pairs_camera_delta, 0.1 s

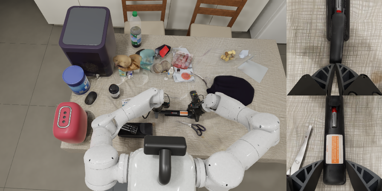R 305 120 1272, -42 34 84, 5 -92 39, 41. L 97 107 1279, 13 39 91, -5 92 -39, 9. Camera 1234, 0 -39 -92

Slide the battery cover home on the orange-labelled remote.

R: position x=+0 y=+0 z=+0 grip=-14 | L: position x=+16 y=+3 z=-2 rotation rx=+0.1 ry=+0.2 rz=+0.0 grip=-1
